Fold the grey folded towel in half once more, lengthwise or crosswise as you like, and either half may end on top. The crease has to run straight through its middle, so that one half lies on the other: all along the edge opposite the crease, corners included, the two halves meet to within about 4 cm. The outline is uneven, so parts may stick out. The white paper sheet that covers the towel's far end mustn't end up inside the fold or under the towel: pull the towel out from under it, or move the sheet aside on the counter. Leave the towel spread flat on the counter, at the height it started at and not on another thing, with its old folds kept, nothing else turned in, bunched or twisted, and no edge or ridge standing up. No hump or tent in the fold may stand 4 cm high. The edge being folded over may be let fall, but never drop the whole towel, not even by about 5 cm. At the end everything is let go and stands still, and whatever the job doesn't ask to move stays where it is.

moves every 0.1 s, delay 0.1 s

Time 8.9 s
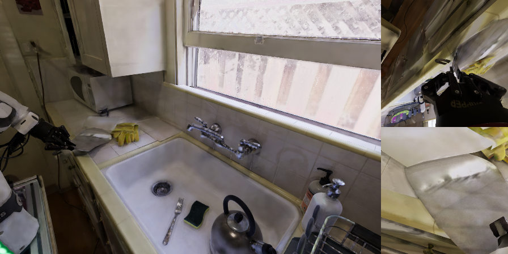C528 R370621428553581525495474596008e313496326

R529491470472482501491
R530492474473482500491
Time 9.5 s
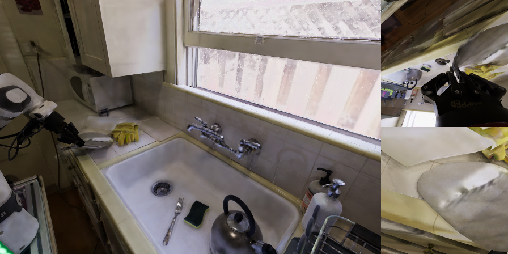C528 R385613423553584512471504595008e322484331

R530490485476481495491
R530489486477480494491
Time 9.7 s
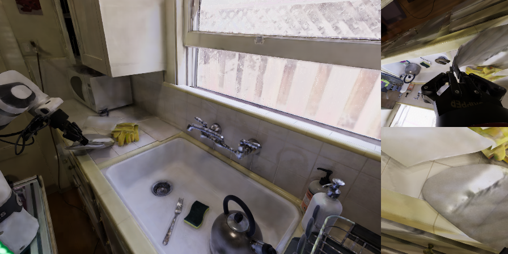C528 R390611423554583510463514592008e324483333

R530486485477481493491
R530484485477482491491
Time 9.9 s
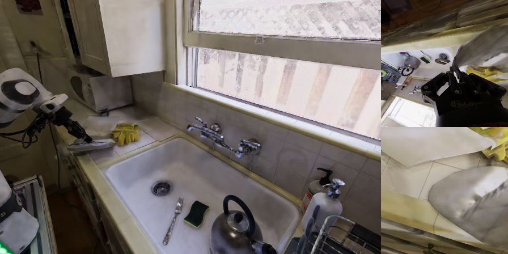C528 R395608423557582508455523586008e325482333

R528483482478486491491e499501494
R525482480480489491491
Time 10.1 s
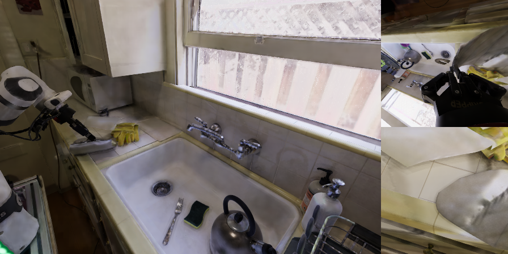C528 R399605423559581505449532580008e325482334

R517486483485492493491
R510490486489494494491
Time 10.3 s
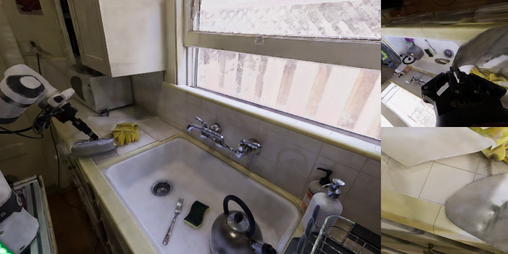C528 R402603421561579502447539575008e325482333

R504495488492496496491
R503497488493497497491
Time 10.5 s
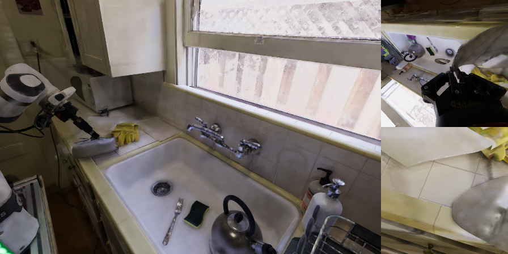C528 R403602421562578502446541573008e325482333

R503498488493498497491
R503499487494498498491
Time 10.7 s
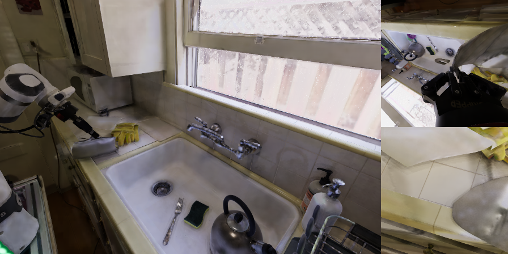C528 R404602421563578502446543573008e324482332

R502499490495499498491
R501499493497499499491
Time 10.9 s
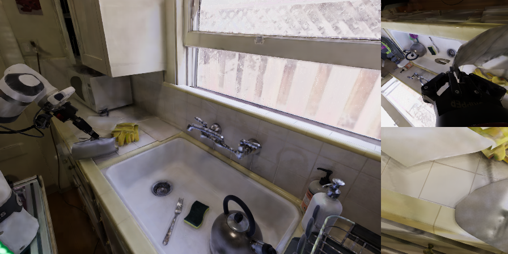C528 R404602419564577500446545571008e324482332

R501500495
R501501497
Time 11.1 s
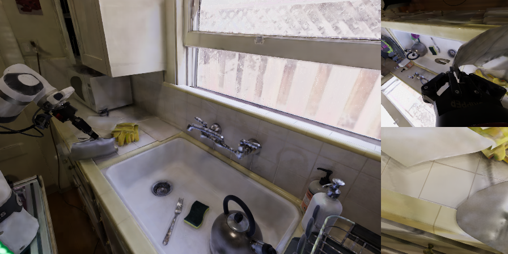C528 R404601418564576499446547570008e324482331

hold
hold
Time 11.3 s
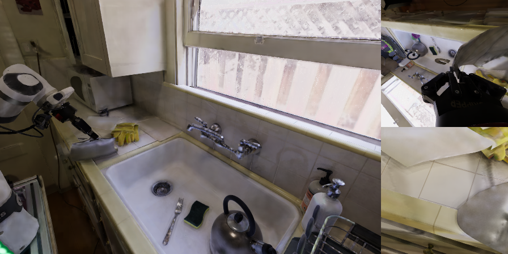C528 R404601418565576498446547569008e324482331

hold
hold
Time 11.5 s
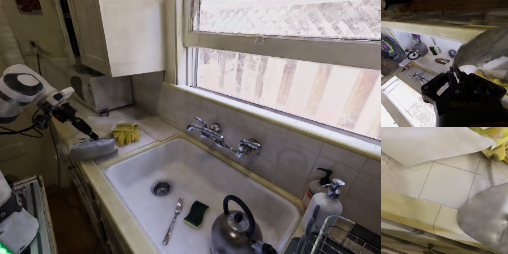C528 R404601417565576498446547569008e324482331

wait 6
R494494509496500497491
R488488516492500494491
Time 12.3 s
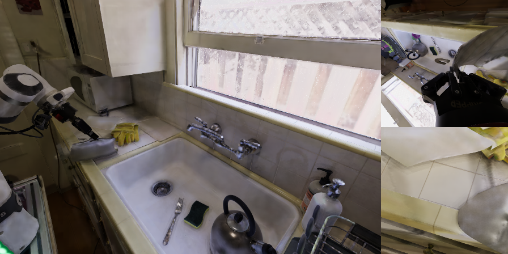C528 R404601418565576498446548569008e324482331

R480482526488500490491
R475478534485501487491
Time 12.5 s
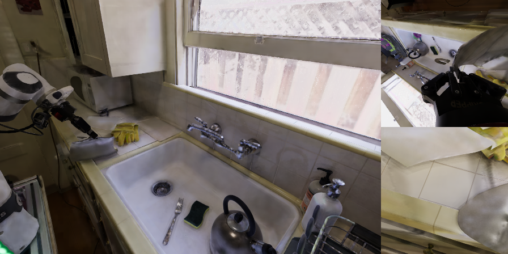C528 R402600419566575496446551567008e324483331

R480482531487501489491
R479487533486501488491
